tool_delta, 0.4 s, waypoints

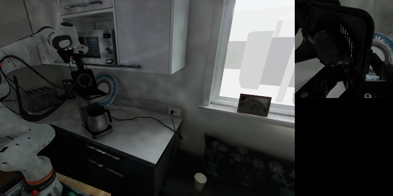R -524 197 1120, -13 88 45, -62 -43 65, 38. Camera 885, -1 37 93, 100 2 0

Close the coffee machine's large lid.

R494449477486507501501
